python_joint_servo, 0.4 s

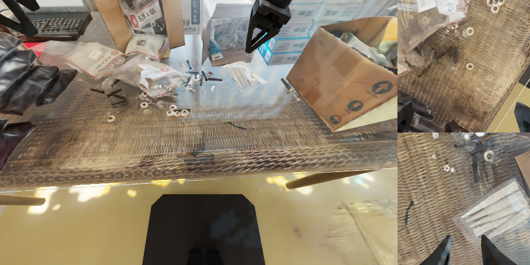R joints -109 32 112 -84 -102 30 65, 597 -110 144, 5 24 -97, 98 -22 0, 30. L joints 130 -64 -112 104 113 -22 -89, 481 290 248, 11 -18 -98, -87 -49 -1, 99. Torso joints 140. Base. Camera 219 26 332, 50 0 -86, 0 -100 0
right.servo_j([-1.909, 0.567, 1.951, -1.464, -1.789, 0.525, 1.141])
right.gripper.move(0.030)
left.servo_j([2.270, -1.121, -1.958, 1.809, 1.979, -0.389, -1.552])
left.gripper.move(0.099)
torso.move(0.140)
base.move(0.000, 0.000, 0.000)

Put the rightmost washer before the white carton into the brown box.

right.servo_j([-1.792, 0.423, 1.885, -1.232, -1.719, 0.666, 1.123])
